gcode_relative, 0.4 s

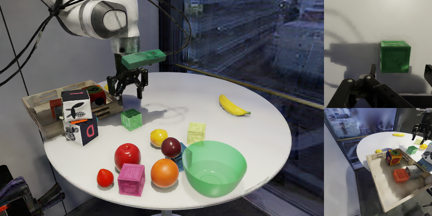R 572 76 102, -1 -2 -100, -100 6 1, 75. Camera 185 -490 448, 60 64 -48, 72 -69 0

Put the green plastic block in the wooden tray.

G91 G1 X-1.0 Y-0.2 Z-0.8 A0.1 B-0.2 C0.1 S73.8
